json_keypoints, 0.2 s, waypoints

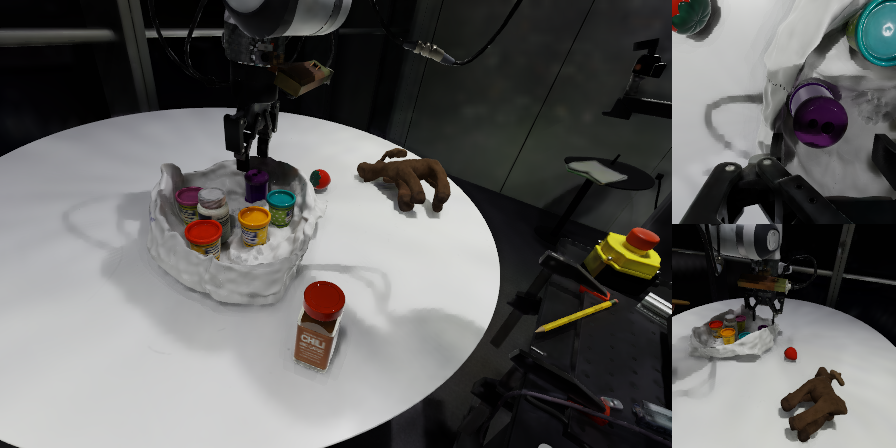R 716 121 87, 0 2 -100, -37 93 2, 64. Camera 278 477 366, 45 -68 -58, -77 -63 14
{"arm": {"points": [715.4, 118.5, 206.8, 731.3, 81.7, 86.1, 700.1, 160.1, 87.6]}}

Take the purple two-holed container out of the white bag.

{"arm": {"points": [711.6, 118.4, 207.0, 726.4, 78.5, 87.2, 695.9, 157.2, 86.9]}}
